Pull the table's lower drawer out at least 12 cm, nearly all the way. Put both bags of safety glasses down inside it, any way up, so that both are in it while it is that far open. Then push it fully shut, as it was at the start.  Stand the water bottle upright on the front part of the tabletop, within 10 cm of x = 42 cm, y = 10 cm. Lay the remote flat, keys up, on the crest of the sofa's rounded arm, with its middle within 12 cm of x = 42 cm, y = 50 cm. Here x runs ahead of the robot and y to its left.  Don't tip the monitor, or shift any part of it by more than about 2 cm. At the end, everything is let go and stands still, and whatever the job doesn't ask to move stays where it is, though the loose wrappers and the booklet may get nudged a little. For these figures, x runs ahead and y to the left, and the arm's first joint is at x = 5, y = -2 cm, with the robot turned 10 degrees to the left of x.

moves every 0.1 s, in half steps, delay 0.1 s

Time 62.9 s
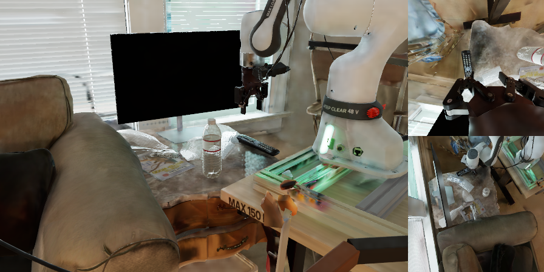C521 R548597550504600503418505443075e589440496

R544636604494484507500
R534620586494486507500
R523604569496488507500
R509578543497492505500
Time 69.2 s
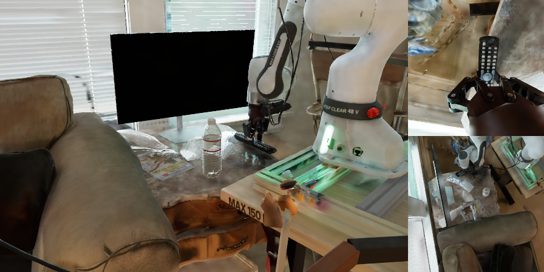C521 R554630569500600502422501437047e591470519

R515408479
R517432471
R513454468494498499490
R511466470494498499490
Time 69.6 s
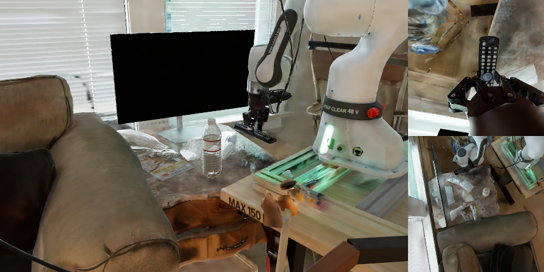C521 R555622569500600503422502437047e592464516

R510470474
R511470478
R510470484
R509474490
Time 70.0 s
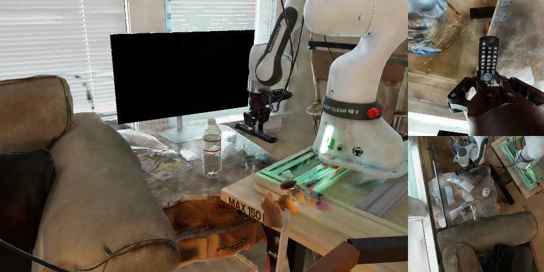C521 R555620567500600501422501437047e592462514

R505482495
R500494498
hold
R498506502
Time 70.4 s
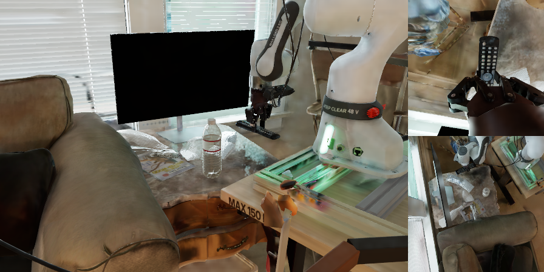C521 R556617565501600500423501436047e593459513

R497508503
R497506505
R497506505
R497506505
R497506505
R497506505
R497506505
R497506505
R497506503
R497504503
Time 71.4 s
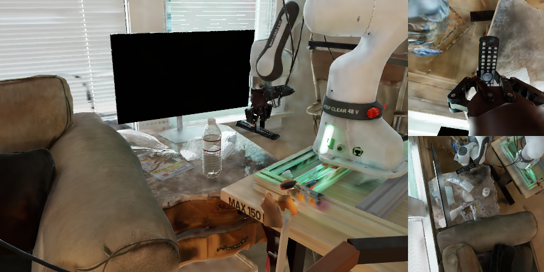C521 R556618566501600500423501437047e593459513

R498504502
hold
hold
hold
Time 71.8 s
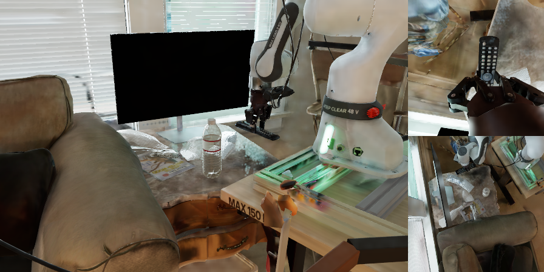C521 R556619566501600500423501437047e593460513

hold
R495474497
R489450493
R482404488
R482362480
R485330466
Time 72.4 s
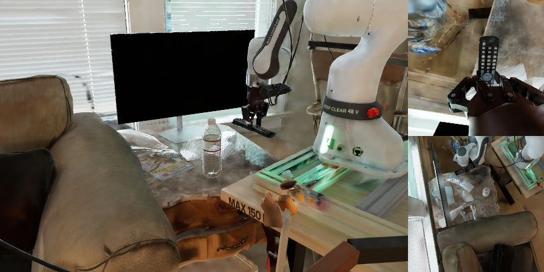C521 R550612567498600501422499437047e593455510

R490312453
R481318430499500494490
R471332413500502492490
R453364391502504492490
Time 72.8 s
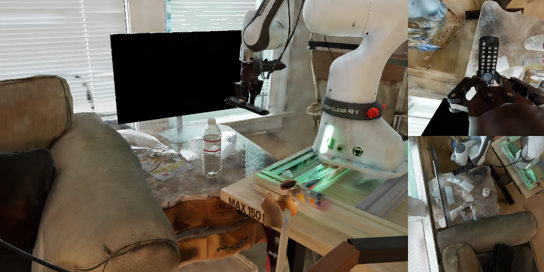C521 R543590564497600500422498438047e593443499

R439392379502504492490
R429430369502506492490
R425458368504510491490
R421478371506514491490e436462414
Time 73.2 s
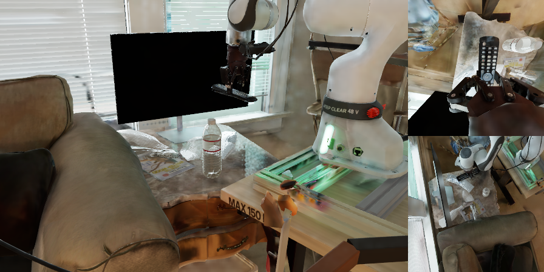C521 R526575546497600499422497438047e586431484

R414486376506516493490e437470426
R406486382509516496490
R404486390511516496490
R403486396511516498490
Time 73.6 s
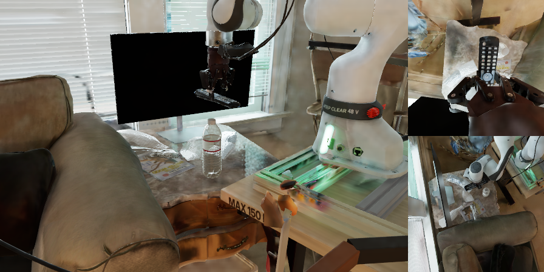C521 R509575525499600498419498442047e578429477

R402488398511516498490
R400490399511514498490
R394492400511514498490
R387492400510514500490
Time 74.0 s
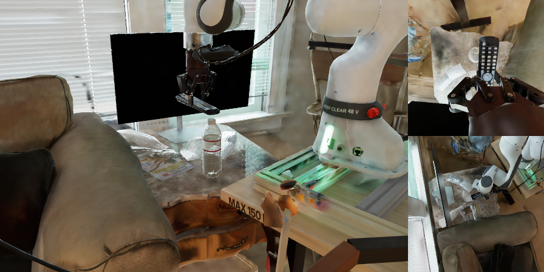C521 R492575507499600501416500446047e570429474

R381496401508514500490
R381500403506514499490
R380504405504514499490
R378506406504514499490e423534503
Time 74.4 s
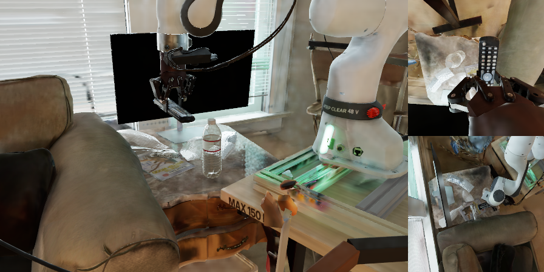C521 R474574488498600503413500450047e562431473

R377508408504514499490e418538500
R375508408506514499490
R373508408506514499490
R378522415506514499490
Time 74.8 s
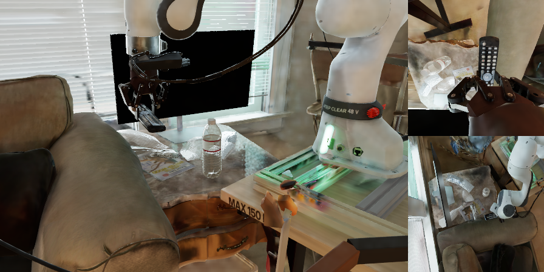C521 R456574470497600503411499455047e550436472

R380536421507514497490
R396566441505512497490
R411590459505510497490
R427610479504508499490
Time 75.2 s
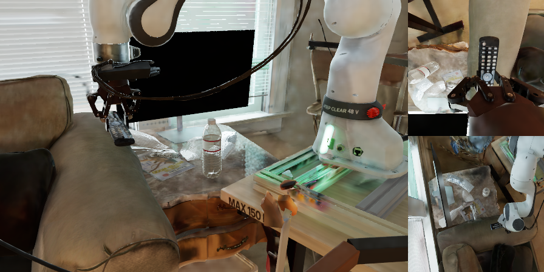C521 R441579456498600504409500458047e538445471

R439618490504506499490
R451604499504506499490
R460584503504504501490
R470558507505504503490e463546490
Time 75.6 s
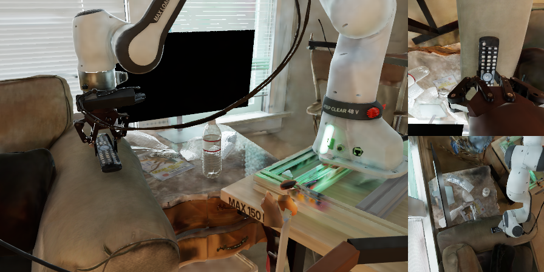C521 R435595452500600504409502459047e528456471

R477540511505504503490e476528488
R485522513505504503490
R489512512505502503490
R495512511
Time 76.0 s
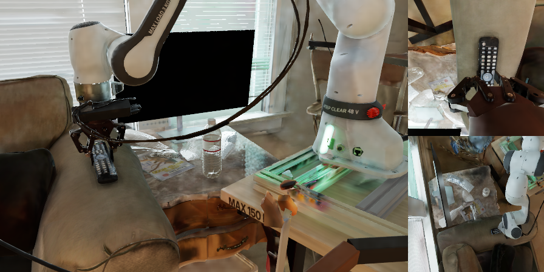C521 R433598452500600505409501459047e525460470

R497512512
R497512512503504503528
R497512512503504503528
R500512510504502501528
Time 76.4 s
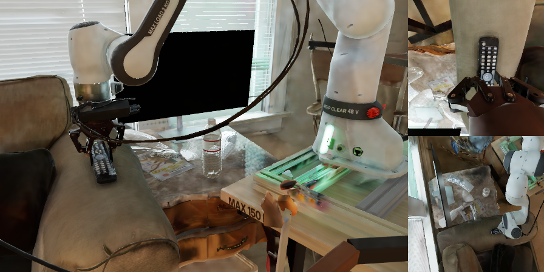C521 R432599453499600505409501460055e524460470

R500510508504502501521
R499506506502502500511
R497502503
hold
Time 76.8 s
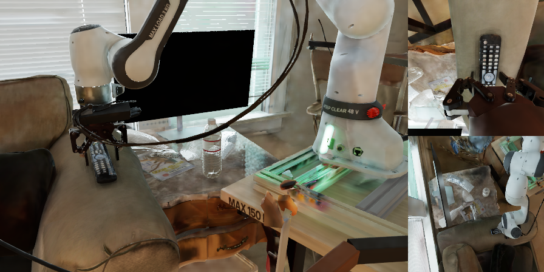C521 R433600454499600506408501461076e524461470

hold
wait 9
R502472498
R502444498
R502400498
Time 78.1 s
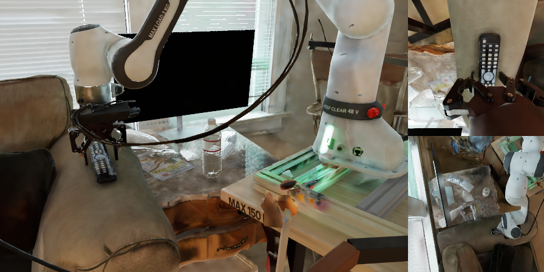C521 R432599454498600506408501461075e524460470

R508362500
R514354503
R524362503
R532406503
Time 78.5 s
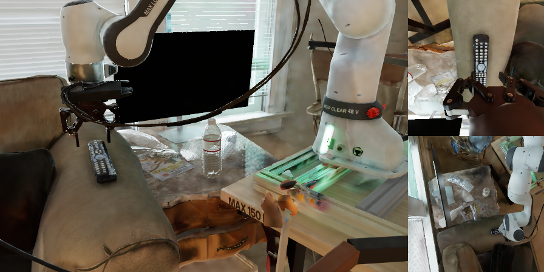C521 R428581454497600507407499462075e529453469

R537448500499496496500
R537478498497496495500
R533492497495496495500
R530492496495496495500
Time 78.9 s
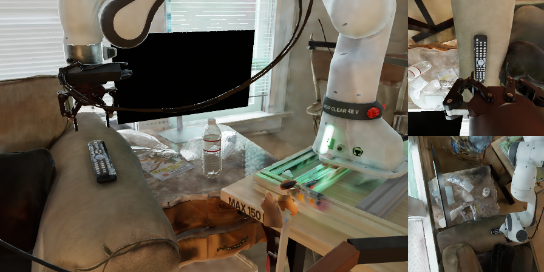C521 R429576454497600508408500462075e532449468

R525488498495496497500
R519486498
R515486499
R508490500
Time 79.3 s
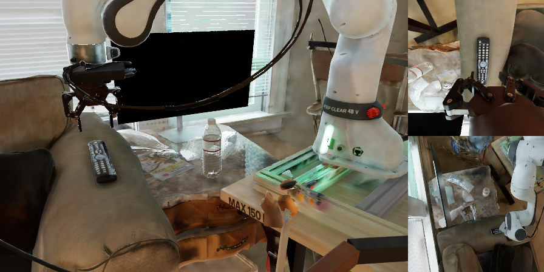C521 R431576454498600506408501461075e533448468

R504496499
hold
hold
R496502499
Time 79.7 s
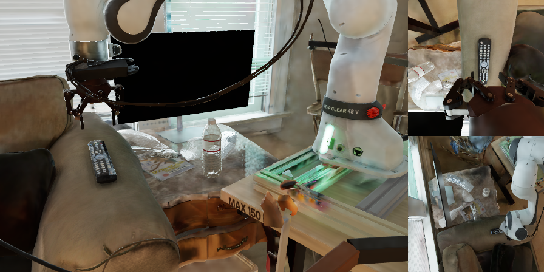C521 R433575454498600506408501460075e534447468

R494502501
R494502501
R494502501
R494502501
R494502501
R494502501
R494502501
R494502501
R496502499
R496504499
R498504500
R498504500
R498504500
R498504500
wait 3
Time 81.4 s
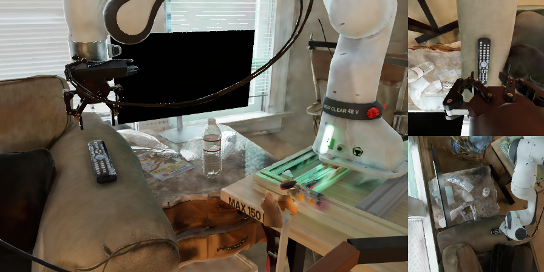C521 R432575454498600505408501460075e534447468

hold
hold
hold
hold
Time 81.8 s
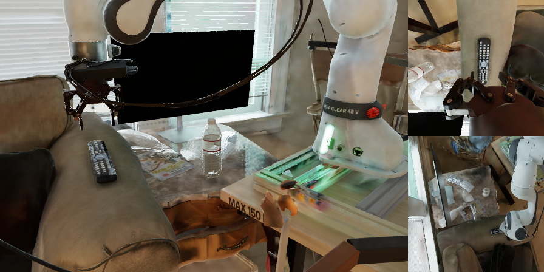C521 R432575454498600505408501460075e534447468

hold
hold
hold
hold
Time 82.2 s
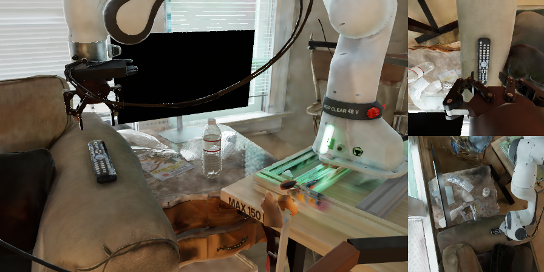C521 R432575454498600505408501460075e534447468

done
